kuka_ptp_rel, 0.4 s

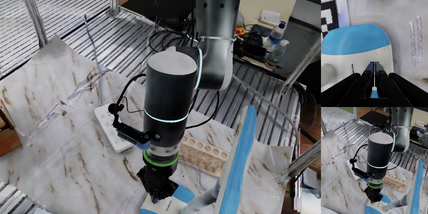R joints 12 -38 11 106 -8 72 33, 704 192 62, 26 18 -95, -7 -98 -20, 0. Camera 914 234 778, -58 -22 -79, -49 86 12

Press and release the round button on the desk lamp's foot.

PTP_REL {A1 0.18, A2 -0.43, A3 -0.20, A4 0.14, A5 -0.03, A6 0.60, A7 0.03}
GRIP(0.1)
